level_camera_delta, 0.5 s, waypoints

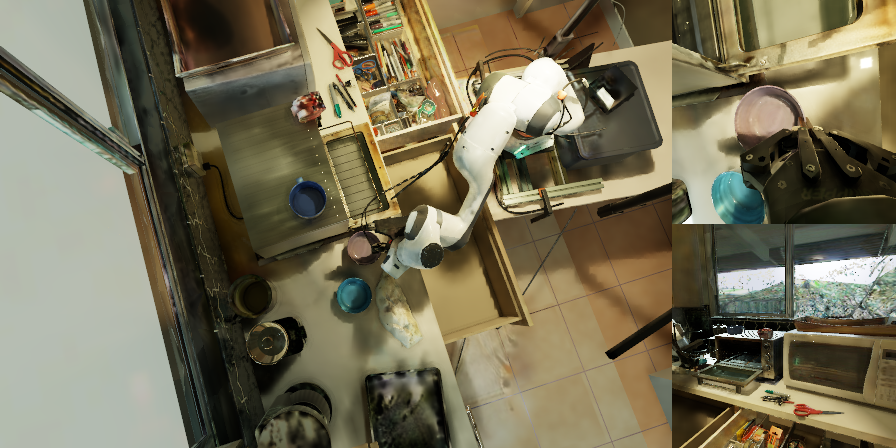R 152 1494 199, -32 93 21, 94 28 17, 4. Camera 1773, 0 98 18, 100 0 0

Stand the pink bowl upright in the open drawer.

R506472489500501500496
